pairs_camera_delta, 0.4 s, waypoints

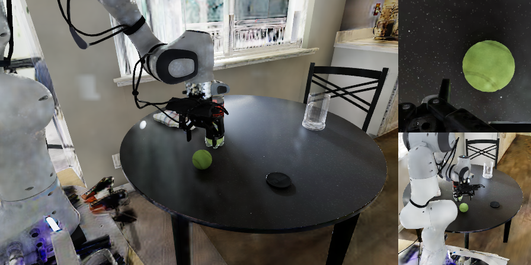R 9 35 782, 4 89 46, -90 -17 40, 88. Camera 490, -4 -89 -46

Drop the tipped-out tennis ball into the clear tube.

position x=+2 y=+67 z=+36 rotation rx=-0.1 ry=+0.1 rz=+0.2
